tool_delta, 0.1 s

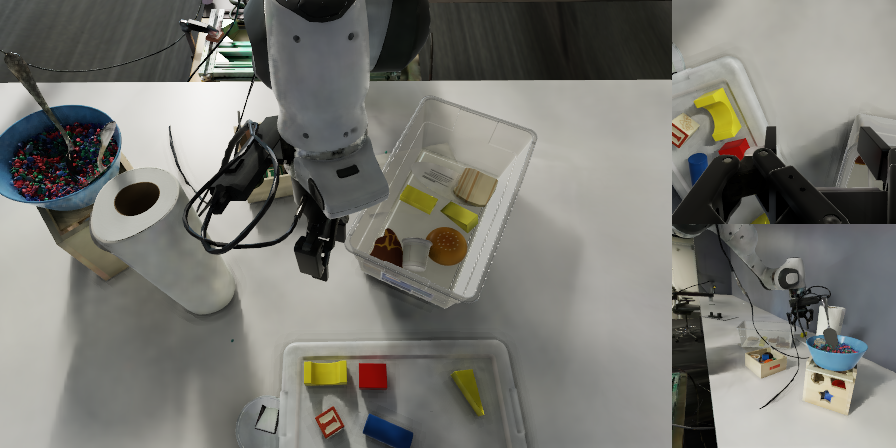R -16 535 242, 1 98 -21, 34 20 92, 64. Camera 670, -1 88 48, 100 1 0

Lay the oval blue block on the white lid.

R524526477494502497501
